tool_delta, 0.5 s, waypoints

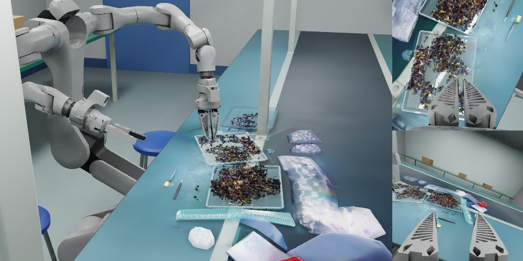R -191 617 1513, 91 34 -22, -11 -31 -94, 119. L 59 752 1872, 6 97 -24, -96 0 -28, 14. Camera 805, 0 36 93, 100 0 0

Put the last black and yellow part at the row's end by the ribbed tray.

L483491507500501500502
